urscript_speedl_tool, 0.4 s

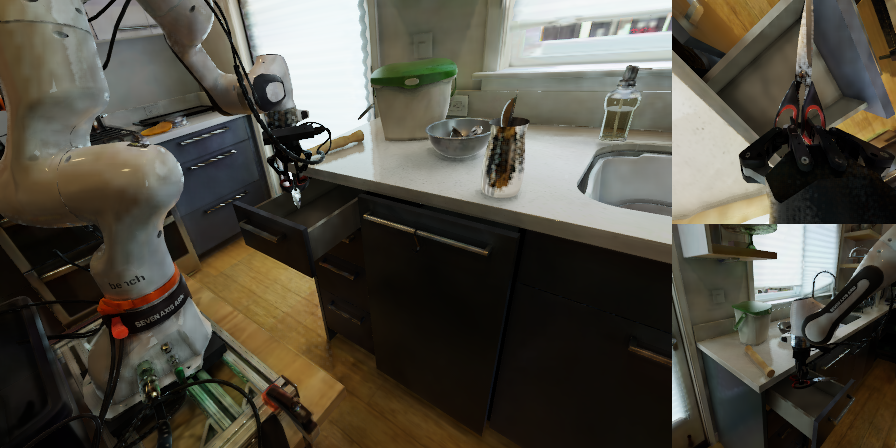R -179 381 935, -1 100 -3, -98 -1 -18, 23. Camera 368, -7 50 86, 99 13 0

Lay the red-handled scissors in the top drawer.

speedl(in_tool([0.000, 0.000, 0.097, 0.00, -0.01, 0.00]), a=5)
rq_move(255)
